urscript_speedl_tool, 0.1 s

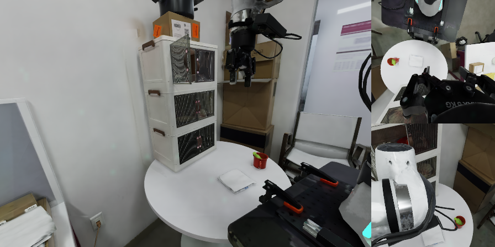R 187 29 492, -5 99 -16, -78 -14 -61, 87. Camera 594, -2 30 96, 100 6 0

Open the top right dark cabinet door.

speedl(in_tool([-0.063, -0.030, -0.024, 0.07, -0.13, 0.11]), a=5)
rq_move(1)
